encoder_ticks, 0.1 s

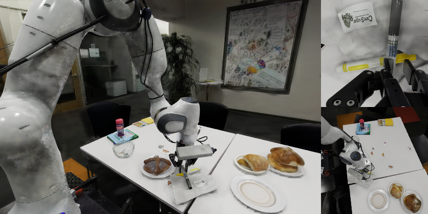R joints -25 28 3 -135 18 163 -85, 462 -184 38, 6 8 -99, -69 72 2, 28. Camera -99 -463 534, 78 55 -29, 57 -82 -3
1767,2365,2078,507,2255,3906,1083,28

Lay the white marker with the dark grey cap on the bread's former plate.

1771,2385,2079,515,2257,3933,1085,28
